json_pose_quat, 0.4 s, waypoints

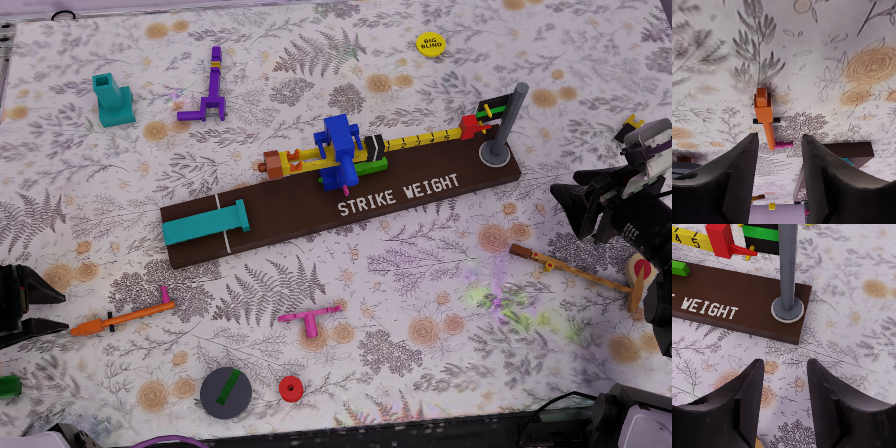R 303 -295 132, 88 42 -23, 44 -90 0, 34. L 206 367 56, 9 -18 -98, 98 21 5, 31. Camera -47 19 813, 42 -2 -91, -7 -100 -1
{"right": {"position": [0.303, -0.295, 0.132], "rotation": [0.138, -0.764, -0.177, -0.605], "gripper": 0.034}, "left": {"position": [0.206, 0.367, 0.056], "rotation": [0.091, 0.628, 0.771, -0.042], "gripper": 0.031}}

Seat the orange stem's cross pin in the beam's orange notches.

{"right": {"position": [0.304, -0.297, 0.127], "rotation": [0.137, -0.766, -0.173, -0.604]}, "left": {"position": [0.195, 0.353, 0.048], "rotation": [0.092, 0.616, 0.778, -0.077], "gripper": 0.032}}
